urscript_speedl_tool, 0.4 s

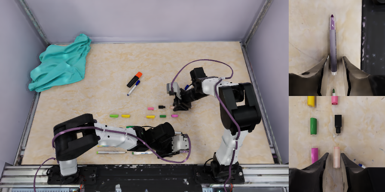R 118 946 470, -75 66 -2, 1 4 100, 24. L 88 951 251, 68 73 -2, -1 -2 -100, 23. Camera 969, -3 87 49, 100 3 0

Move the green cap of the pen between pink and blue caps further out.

speedl(in_tool([0.035, -0.015, -0.033, 0.06, -0.02, 0.07]), a=5) # right
rq_move(185) # right
speedl(in_tool([0.024, -0.053, -0.145, 0.02, 0.01, -0.01]), a=5) # left
rq_move(181) # left
